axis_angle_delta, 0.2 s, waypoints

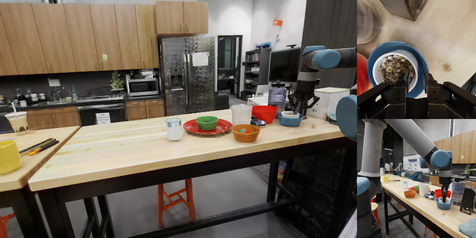R 436 -218 76, 7 2 -100, -94 -34 -7, 22. Camera -30 708 327, 85 -44 -29, -47 -88 -6

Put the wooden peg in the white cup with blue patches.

position: 0.0 0.0 1.1; rotation: -0.65 -0.73 0.21 0.1; gripper: 2.2
